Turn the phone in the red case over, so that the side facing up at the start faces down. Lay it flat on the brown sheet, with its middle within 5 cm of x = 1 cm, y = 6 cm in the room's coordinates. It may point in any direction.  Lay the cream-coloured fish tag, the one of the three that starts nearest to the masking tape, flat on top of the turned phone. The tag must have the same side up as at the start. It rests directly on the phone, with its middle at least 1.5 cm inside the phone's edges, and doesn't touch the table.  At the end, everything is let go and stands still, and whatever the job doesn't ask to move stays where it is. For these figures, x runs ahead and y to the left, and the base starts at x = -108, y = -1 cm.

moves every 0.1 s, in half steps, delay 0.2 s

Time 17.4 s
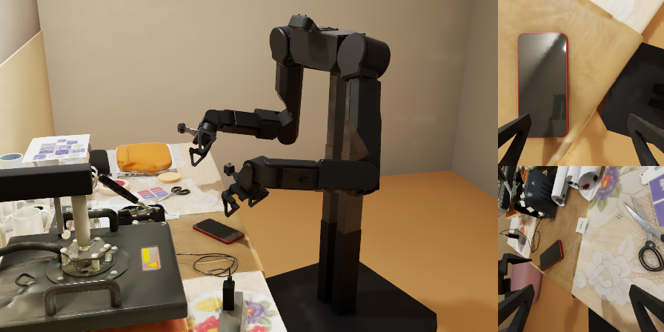C520 R454668719478558422465570562099e532655794 L493686650469591529568500573099e583645622

B520497502
B520497502
B520497502
B520497502
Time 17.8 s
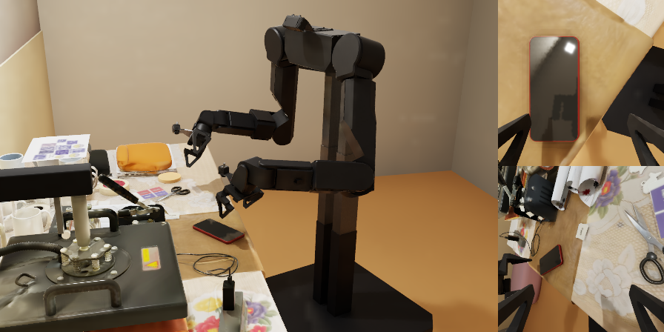C520 R449668716479558422465570562099e527655792 L489686647469591528568500573099e579645620

B515497502
B510498501
B505499501
hold
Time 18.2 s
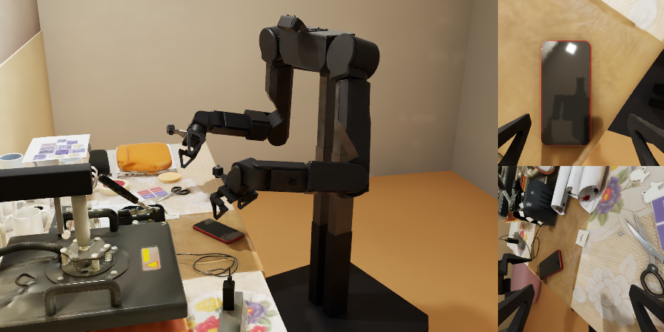C520 R445668714479558422465570562099e523655790 L485686645469591528568500574099e575645618

hold
hold
L490522489
L480546479
L486566473496500495500
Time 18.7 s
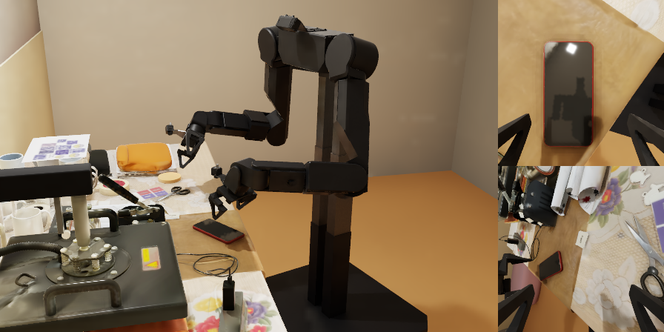C520 R445668714479558422465570562099e522655790 L484686646468590530568500573099e574645618

L485564486
L491550499
L496538500
Re494496510 L494516499
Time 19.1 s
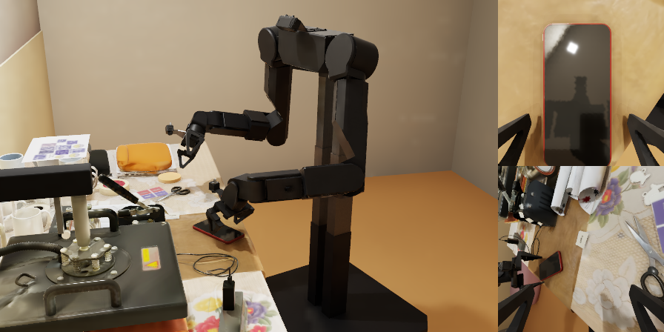C520 R445668714479558422465570562099e522654790 L483698642469591529568500573099e572645618

Re494496510 L493504500
L492498502499500502467
L490498501499500502467
L492498502498502499482
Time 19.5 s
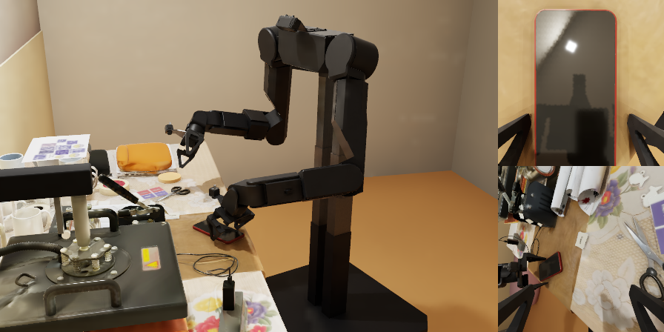C520 R444668714479558422465570562099e521654791 L483701642470591529568500573085e572645618

L493498500498502499488
L492498502499500502488
L496498500499500502488
L505470503
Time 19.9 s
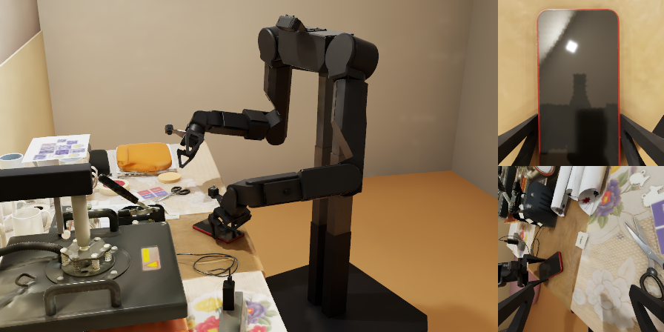C520 R445668714479558422465570562099e521654791 L482701642470591528568500573079e571645619

L509440505
L503448506
L497454505515490506490
L503458506528480500490
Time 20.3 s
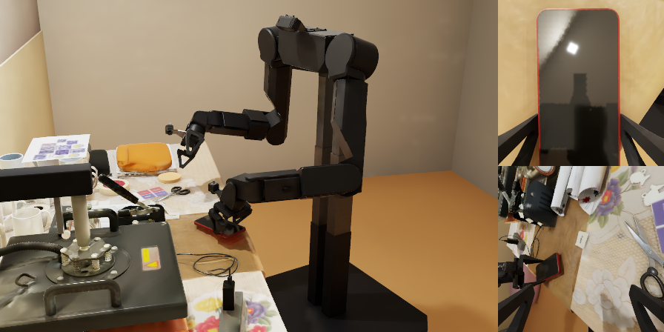C520 R445668714479558422465570562099e522654791 L482695644471592528570500572079e571646619

L502466508531478499490
L504478516532480498490
L502484517532480498490
L497486521535478500490
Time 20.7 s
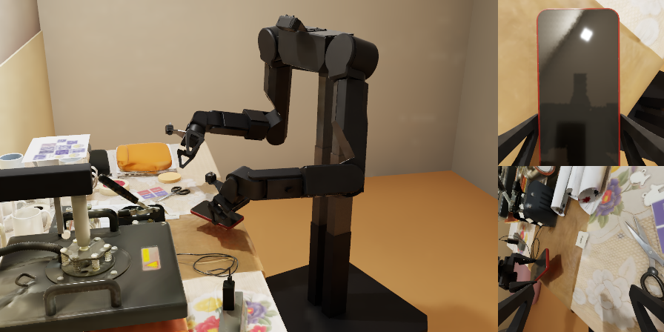C520 R445668714479558422465570562099e522654791 L482689646469586540560485578079e573646620

L500488521536478498490
L503490518535478495490
L503490515534478494490
L500488516534478497490e519510516
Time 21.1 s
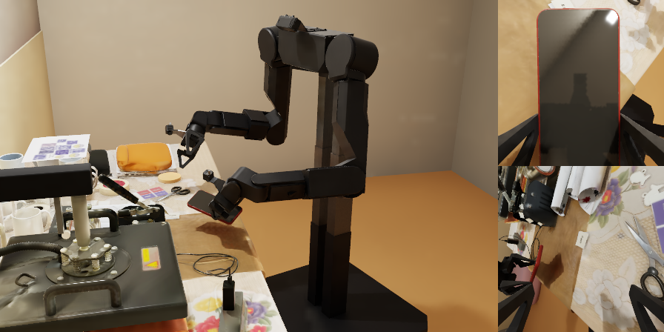C520 R445668714479558422465570562099e522654791 L480684651463574556547463580079e575649623

L500488516534478497490e520510517
L504492516534480494490
L503492518535478495490
L501490519535478495490
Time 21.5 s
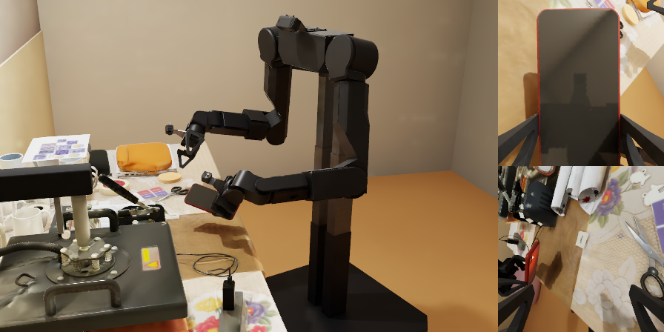C520 R445668714479558422465570562099e522654791 L479681654456560566535444575079e577651627

R505500484491498495500 L502486517534478497490
R512500468484496491500 L501484514534476497490
R515504451480494486500 L500484516534476497490
R518506434474492480500e494514462 L499480518533478499490
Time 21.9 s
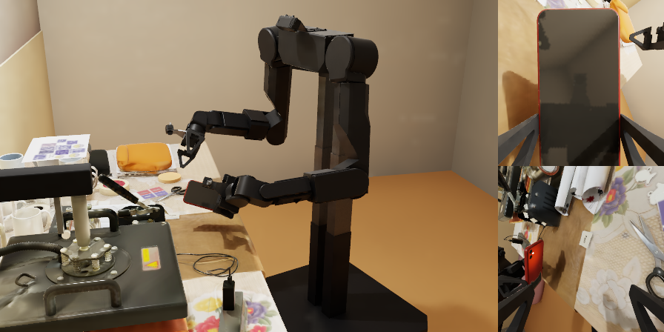C520 R446667712481555419466574558099e522655790 L478679658448546572521425563079e580654634

R514504429473494479500 L498472520534480501490
R513506434474494480500 L498472515534478501490
R516506433473494479500 L498474515534478501490
R517506431473494479500 L500474516532478500490
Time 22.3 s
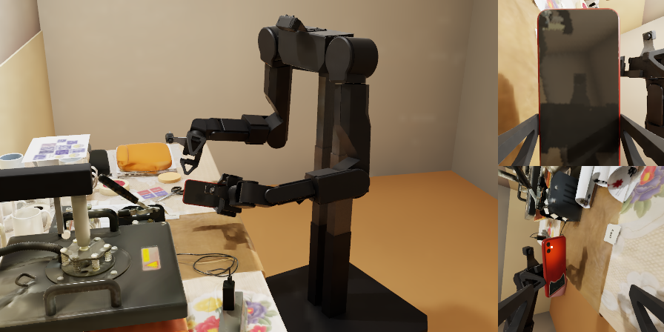C520 R451667699493540409474588540099e522657783 L476677662438531572510412546079e582657643

R514506432473494482500 L501474514533478499490
R516506433474492480500 L501470514534478501490
R508508458485494486500 L503480506520486502490
R503506463487496490500 L504480505517488503490
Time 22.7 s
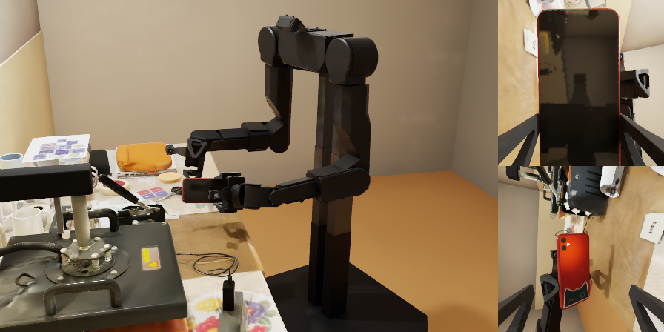C520 R456667687502521402486597521099e523659774 L474674666429516568502403525079e584659652

R506502462485496489500 L503480499519484499490
R508502454484496488500e489504475 L504480505521484500490
R507500465489498491500e488502486 L508482507514490504490
R503508476494496494500 L505484499511490502490e516500509
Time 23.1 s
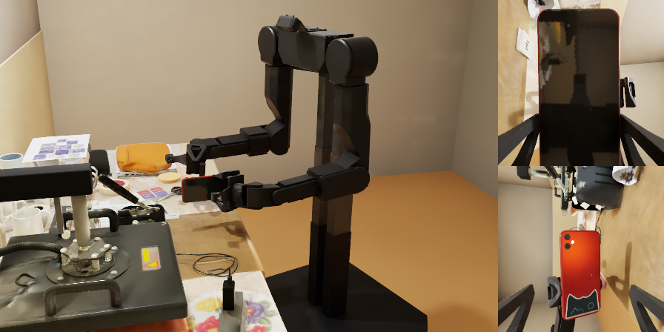C520 R458667680505510401493599509099e522660769 L474672668424509564499401513079e585660658

R499502481493498496500 L505484496511490502490e515500502
R499502478494498494500 L511486502508496502490
R503498476491498495500 L510490506509496501490
R500498477493498496500 L510492503506494501490
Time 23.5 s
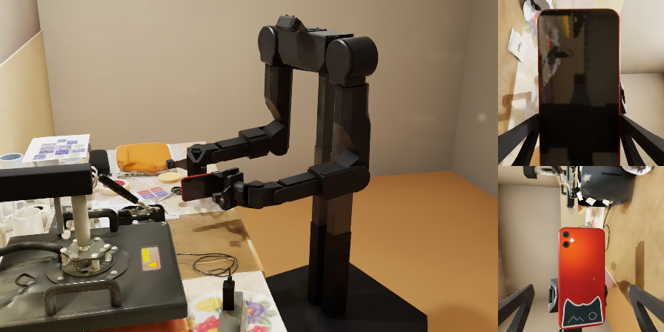C520 R459668677507506400496600506099e521660767 L473670667420505560499400506079e586661660

R501500478493498496500e485500494 L508486507508494502490
R501498478493498496500e483500497 L506484506510494503490
R501504487 L508484502507496504490e513500501
R489502498 L507490500e513498494
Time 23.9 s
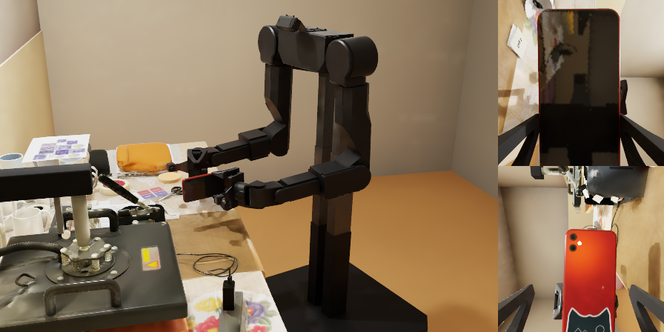C520 R461668672509500400500600500099e521661765 L473670669419503558498400502079e587661662

R488500500 L512494500
R488500500 L511494497
R490500501 L511494497
R490500501 L508496498
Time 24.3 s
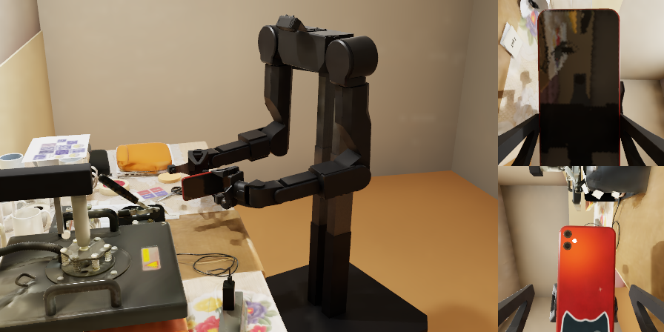C520 R461668672509500400500600500099e520661765 L473669669418501557499400501079e587661662

R492500502 L505498499
R495500501
hold
hold
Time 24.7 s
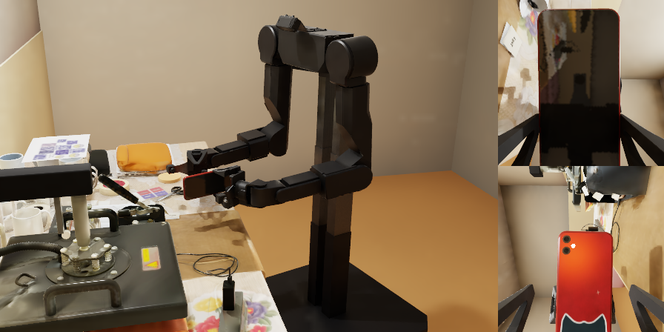C520 R460668672509500400500600500099e520660765 L474669669418501557499400501079e588661662

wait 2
R504502481
R507502465501500498500
R511502458
R515498467498498496500
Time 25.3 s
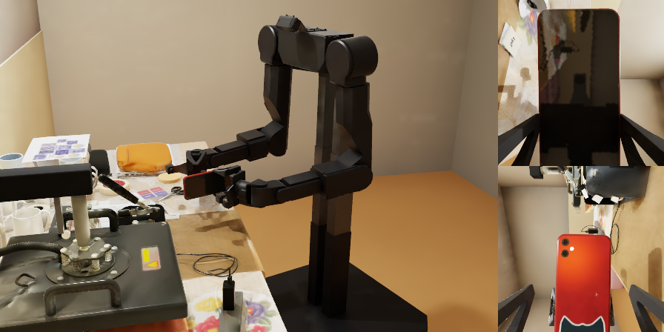C520 R459668671508501400499600501099e519660764 L474668669418501557499400500079e588661662

R518500473
R517502475e493500500
R519502472e493500500
R520504477
